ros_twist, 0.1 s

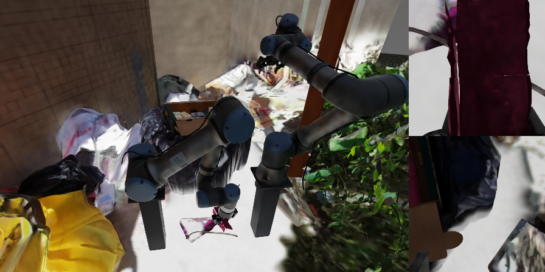R 370 -365 862, 49 1 -87, -1 -100 -2, 88. L -42 -59 186, 26 5 -97, 22 -98 0, 48. Camera -803 140 1192, 85 -11 -52, -13 -99 0

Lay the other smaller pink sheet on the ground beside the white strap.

right_twist: {linear: {x: 0.000, y: 0.000, z: 0.000}, angular: {x: 0.00, y: 0.00, z: 0.00}}
right_gripper: {position: 0.088}
left_twist: {linear: {x: -0.032, y: 0.005, z: -0.238}, angular: {x: 0.00, y: 0.00, z: 0.00}}
left_gripper: {position: 0.048}
